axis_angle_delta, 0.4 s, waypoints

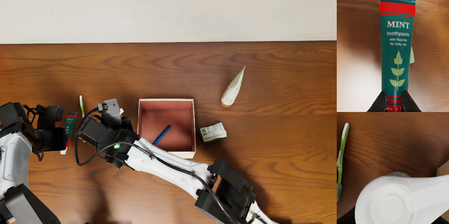R 352 203 122, 66 17 -73, 25 -97 0, 43. L 309 365 103, 33 -16 -93, -4 -99 16, 15. Camera 70 50 857, 39 -2 -92, -3 -100 1

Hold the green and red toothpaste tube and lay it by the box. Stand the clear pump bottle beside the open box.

right position: -0.2 -0.3 0.2; rotation: -0.30 -0.67 -0.68 1.4; gripper: 0.0
left position: 0.0 0.0 0.0; rotation: -0.40 -0.02 -0.92 0.6; gripper: 0.0
